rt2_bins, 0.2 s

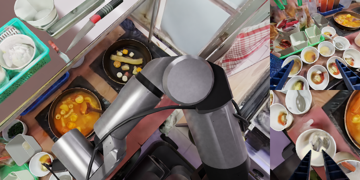R 270 36 108, -2 28 -96, 78 -60 -19, 25. L 244 403 179, 73 -34 -59, -42 -91 0, 101. Camera 245 -159 721, 16 -17 -97, -72 -69 0

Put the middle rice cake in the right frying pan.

0 126 137 129 132 133 111 195 128 128 128 128 128 128 0
